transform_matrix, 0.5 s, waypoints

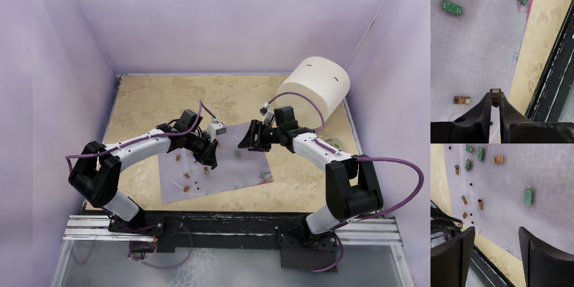R 305 -80 106, 29 72 -63, 21 -69 -69, 54. L 231 35 98, 3 -73 -68, -75 -47 47, 7. Camera -139 -23 915, 48 7 -87, 8 -100 -3
right matrix: 0.933 0.209 0.292 0.305 -0.071 -0.691 0.720 -0.080 0.352 -0.692 -0.630 0.106; gripper: 0.054
left matrix: 0.661 -0.750 0.030 0.231 -0.499 -0.469 -0.729 0.035 0.560 0.467 -0.684 0.098; gripper: 0.007

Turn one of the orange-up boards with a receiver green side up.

right matrix: 0.934 0.189 0.305 0.299 -0.221 -0.366 0.904 -0.081 0.282 -0.911 -0.300 0.147
left matrix: 0.863 -0.499 0.077 0.260 -0.121 -0.353 -0.928 0.030 0.490 0.791 -0.366 0.135; gripper: 0.000
